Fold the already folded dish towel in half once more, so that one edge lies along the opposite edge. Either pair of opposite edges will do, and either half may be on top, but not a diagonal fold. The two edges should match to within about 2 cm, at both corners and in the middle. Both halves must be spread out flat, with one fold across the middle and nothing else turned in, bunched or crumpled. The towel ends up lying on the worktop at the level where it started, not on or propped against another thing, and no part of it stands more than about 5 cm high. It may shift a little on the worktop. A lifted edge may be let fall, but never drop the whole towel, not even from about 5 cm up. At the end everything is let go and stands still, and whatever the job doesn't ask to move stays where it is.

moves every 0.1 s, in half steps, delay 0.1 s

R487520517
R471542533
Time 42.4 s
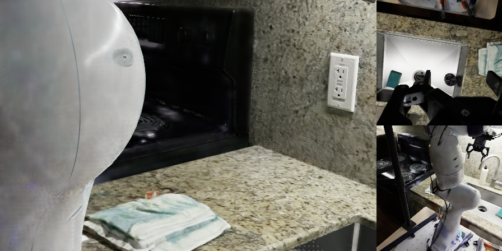C516 R536506389482598489432495573088e459428317

R472542535
R463554546503502497490
R460558551505502496490
R454566558506502494493
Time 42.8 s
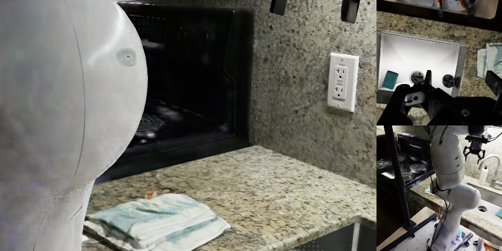C516 R532513394483598489431496572078e459428318

R464550544505502496500
R461554542505504496489
R463556546506504494489
R458566552508504493489
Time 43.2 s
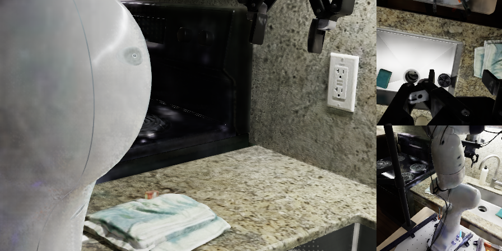C516 R527521401485598490430497572068e459428319

R463552542506504494500
R463554542506504494488
R462558544506504494488
R458566550508502493488
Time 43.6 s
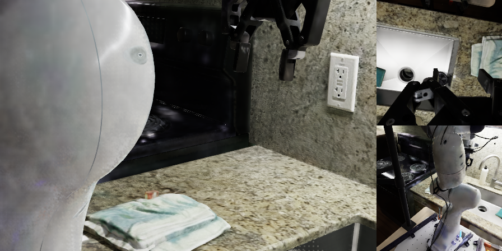C516 R522530407489599492430498572059e459428320

R465554539507502496500
R465558539506502494490
R466560543506504494490
R459570549508504493493
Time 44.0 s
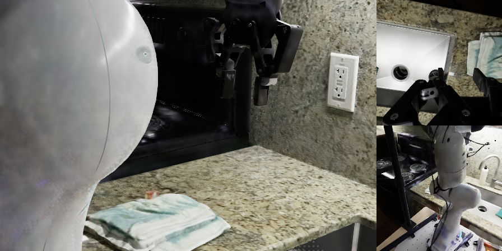C516 R517538412493600495430499571045e461428323

R466556539505504496500
R466560537505502496496
R467564540505502496500
R465574546506502494500
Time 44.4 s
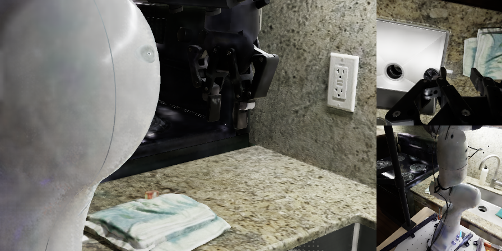C516 R512547418496600497430500571041e463428327

R470560535505502496500
R473564532503502495500
R475568534503502495500
R474578536503502495500
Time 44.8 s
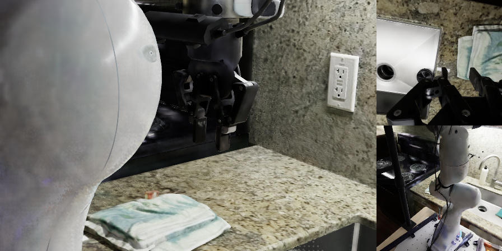C516 R508557423498600499430499571041e467428333

R480564528
R481570525
R485570524
R487570523
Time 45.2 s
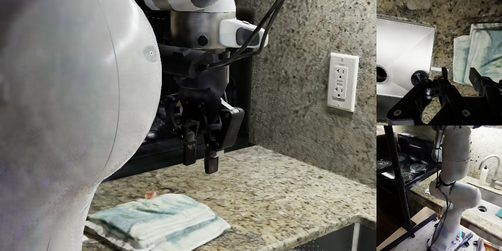C516 R504567426499600499430500571041e473429340

R486566521
R489548518
R493540517
R497532516
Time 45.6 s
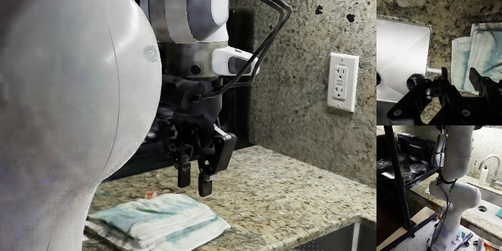C516 R503576428499600499430500571041e478431346

R499526517
R499524515
R501522515
R501520515
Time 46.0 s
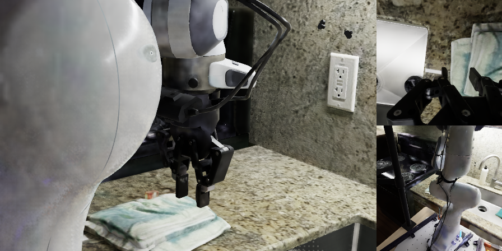C516 R502580428499600499430500571041e481432349

R503520514
R505518515
R504514513
R506508513
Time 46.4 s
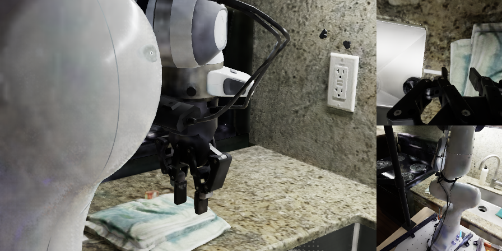C516 R501582428499600499430500571041e482433351

R506504513
R506500513
R506498511
R506498511
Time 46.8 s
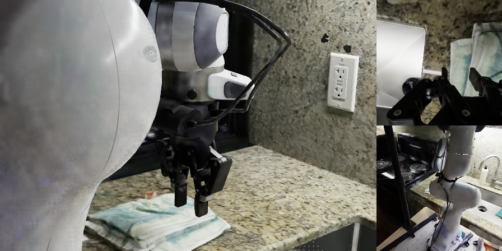C516 R502583429499600499430500572041e483433352

R503500509
R502500506
hold
hold
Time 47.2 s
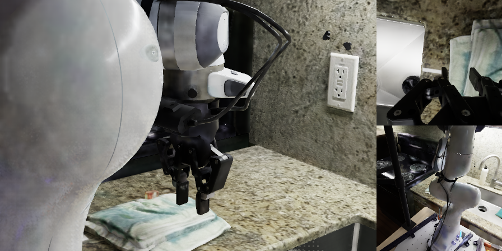C516 R502583430499600500430500572041e484434352

hold
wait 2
R496520493
R492538488
R491560486
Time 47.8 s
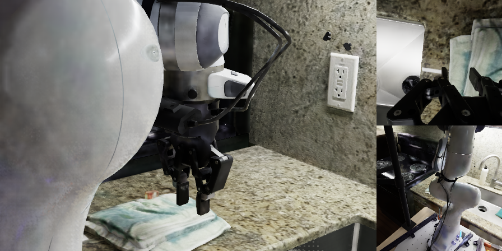C516 R502584430500600500430500572041e485435354

R488574483
R491568486
R492558490
R496542493
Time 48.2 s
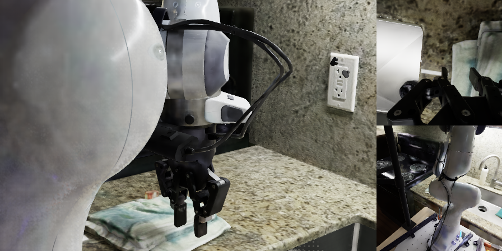C516 R501594428500600499430500572041e489438359

R497530499
R499516503501502497460
R499508504501502497460
R499502503502500499462
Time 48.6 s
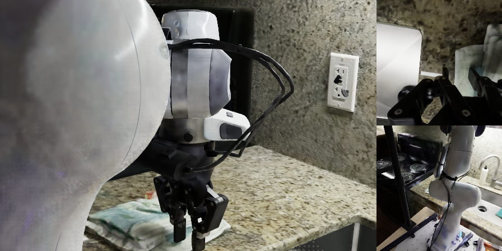C516 R501598428500600500431500572028e491440362

R501498502500500500472
R502498499500500500482
R502498499500500500491
R502498499500500500491
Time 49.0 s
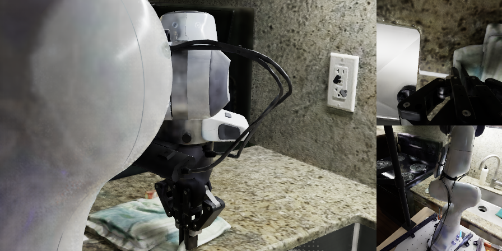C516 R501598428500600500431500572009e491440362

R502498499500500500491
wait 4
R498480501497500503491
R497460503494502506491
R492440507491504509491
R489422510489506512491
R489436506491504509491
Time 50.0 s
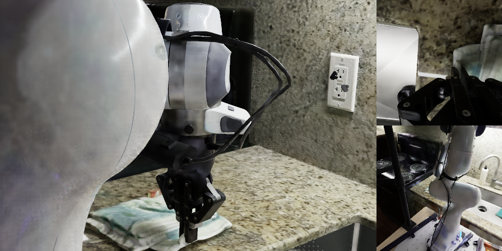C516 R500593430496600497433499574009e490439360

R491456499494500506491
R491478492495498504491
R492490488
R492494488
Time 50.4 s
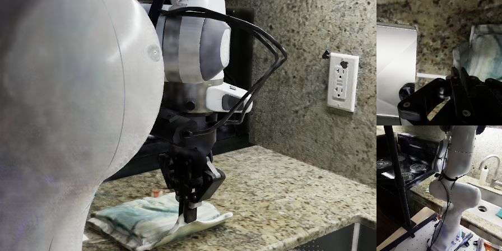C516 R500588431496600496433500574009e488437357

R492494490
R495492491
R496492495
R499494496
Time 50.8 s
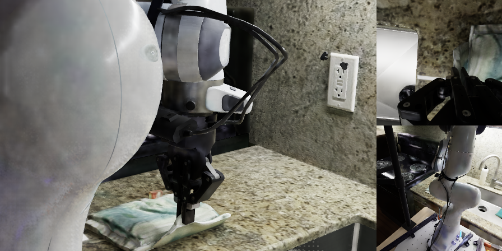C516 R499588430494600495433500574009e488437357

R499496498
hold
hold
hold
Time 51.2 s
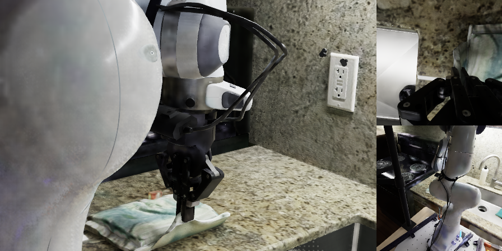C516 R499587430494600494433500574009e487436356

hold
R492482507498504501491
R485464518496506499491
R472442537491508497491
R462428557485510492491
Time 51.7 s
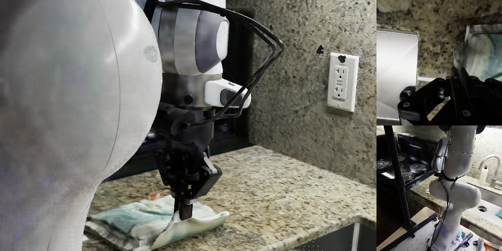C516 R498584431493599492433501575009e486436356

R451432573484514489491
R444444584482514485491
R456468571484512484491
R461490572484510482491
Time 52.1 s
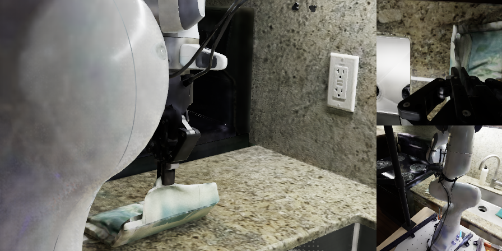C516 R489573440497599484438511577009e482435357

R461510578481510481491
R470520573482510483491
R466536581483510480491
R466548587482510478491
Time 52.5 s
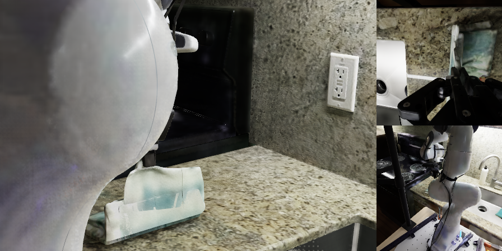C516 R482571447504597476441521578009e482439364

R475548576485510480491
R473562578486510477491
R474574580488508477491
R482570571491508478491
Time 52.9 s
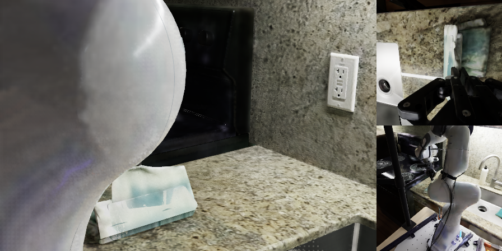C516 R476575455511594469445532578009e482447375

R482580567493506479491
R485588564495506478491
R491584556497504480491
R495578548498504482491
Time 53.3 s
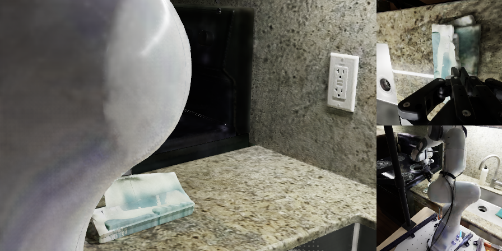C516 R471583461516593465449538577009e481455384

R502572537501502483491
R506564532501502485491
R511550526502502487515
R512540523503502489515
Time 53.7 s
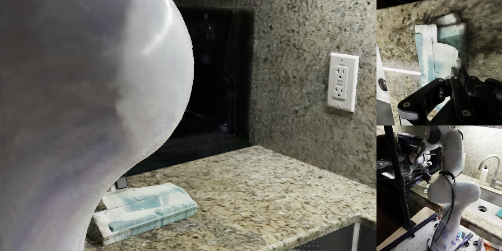C516 R470590463518592464451540577009e479461389

R511530522503502489515
R511526520503500489506
R510526518503500489500
R509526516503500489500
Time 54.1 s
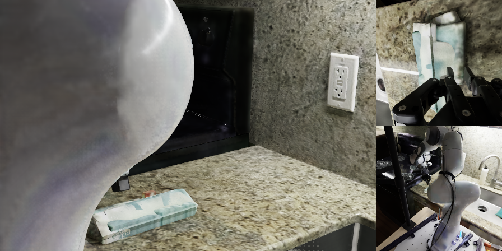C516 R471590464519592465451540578024e479463390

R506524513501500491500
R503518509
R503510508
R503502503
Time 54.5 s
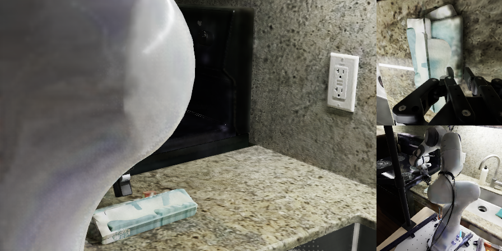C516 R471594466523591465453542578024e478465392

R503496501
R497474505503500503500
R492454509506500504500
R487426511515500512518
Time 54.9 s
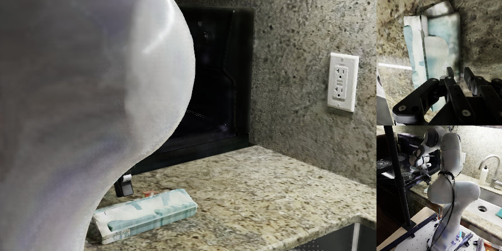C516 R472593468523591466453541579024e478464391

R482402508523500520518
R482388502530500528540
R485382488534498533537
R494386475528498528540
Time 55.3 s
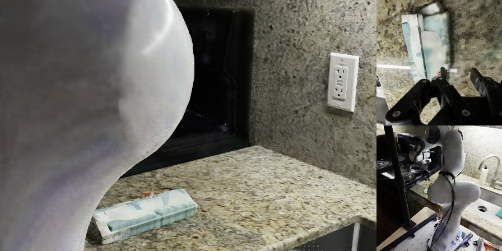C516 R469580474515596478451526583054e479457385

R497394465523498524534
R494428462514496516525
R491460465510496511516
R489486468505496509507
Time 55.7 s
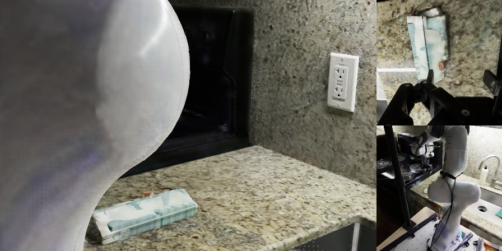C516 R470566473508599487449516585088e480447376

R489500472504498507500
R491504478503498508500
R493500479503498508500
R496498480502498506500
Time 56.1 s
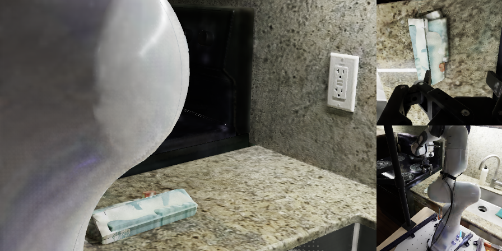C516 R469567472506599488449514585088e480445374

R498496482
R498498488
R497500492
hold
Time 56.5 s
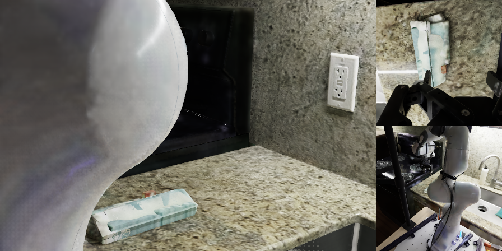C516 R469566469505599489448512585088e480444372

hold
R499502504
R500502506
R500502506
R500502506
R500502506
R500502506
R500502506
R500502506
R499502504
R499502504
R499502504
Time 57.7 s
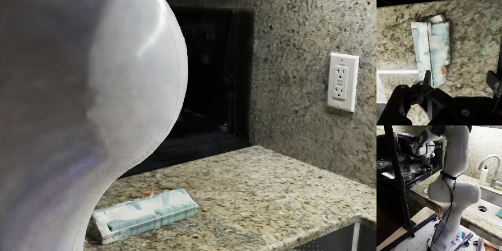C516 R469566469505599489448512584088e480444372

R501502502
hold
hold
hold
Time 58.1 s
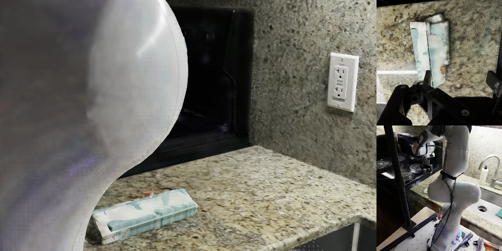C516 R469566470505599489448512585088e480444372

hold
hold
hold
hold
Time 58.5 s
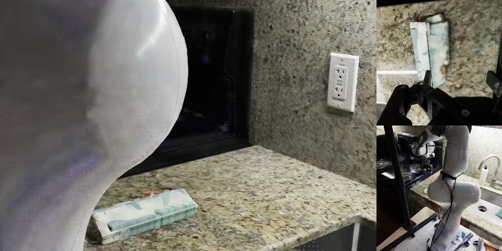C516 R469566470505599489448512585088e480444372

done
